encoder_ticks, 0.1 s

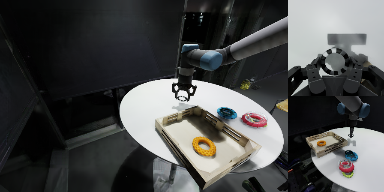R joints -186 -51 84 -123 -90 48, 708 56 69, 0 0 -100, -82 -58 0, 57. Camera 292 558 430, 76 -43 -49, -50 -87 -2
-72,1470,2998,653,1024,2599,57

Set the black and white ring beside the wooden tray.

-75,1498,2990,632,1025,2597,17
